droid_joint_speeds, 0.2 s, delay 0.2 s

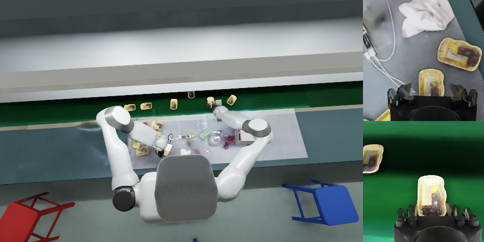R joints 18 44 -97 73 117 -7 19, 641 -315 7, 57 4 -82, 7 -100 0, 60. L joints 136 80 -57 -117 -64 30 3, 266 93 53, -2 -5 -100, -92 40 -1, 82. Camera 53 -32 1374, 32 -1 -95, -6 -100 -1

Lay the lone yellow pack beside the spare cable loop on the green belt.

[0.00, 0.00, 0.00, 0.00, 0.00, 0.00, 0.00, 0.18, 0.10, 0.03, 0.02, 0.08, 0.02, -0.01, -0.02, 0.08]
